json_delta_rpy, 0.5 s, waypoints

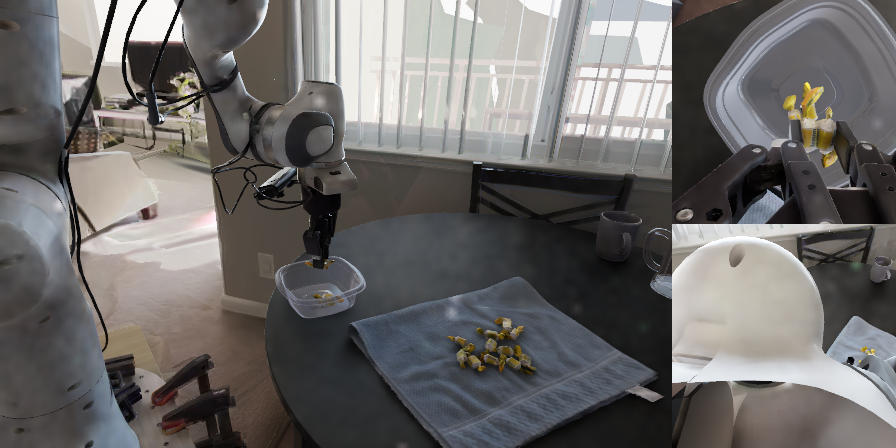R 469 165 103, 0 2 -100, 79 62 2, 30. Camera 48 -503 531, 52 75 -41, 83 -56 2

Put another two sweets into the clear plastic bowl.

{"arm": {"position": {"x": -15.6, "y": 29.7, "z": -71.8}, "rotation": {"roll": -1.5, "pitch": 0.4, "yaw": -3.7}, "grip": 0.00}}
